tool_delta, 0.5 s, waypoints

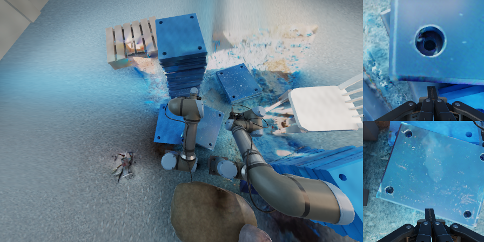R 359 931 262, -37 93 3, 8 0 100, 1. L 68 1207 601, 0 100 0, -35 0 -94, 0. Camera 1317, -6 95 30, 100 6 0

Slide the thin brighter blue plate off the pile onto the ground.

R500500500500500500499 L500499505500500500501
